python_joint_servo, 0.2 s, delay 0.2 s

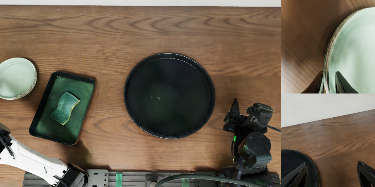R joints 8 10 15 -19 21 10, 230 -280 207, 94 -23 -25, -25 -97 -5, 56. L joints 58 124 86 -31 24 0, 310 620 47, 51 6 -86, 70 -60 38, 14. Camera 25 31 899, 32 1 -95, 2 -100 -1
right.servo_j([0.137, 0.179, 0.254, -0.340, 0.367, 0.174])
right.gripper.move(0.056)
left.servo_j([1.011, 2.158, 1.495, -0.548, 0.422, -0.007])
left.gripper.move(0.014)

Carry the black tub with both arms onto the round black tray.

right.servo_j([0.657, 0.435, 0.373, -0.475, 0.888, 0.544])
left.servo_j([1.003, 2.080, 1.598, -0.752, 0.435, 0.134])
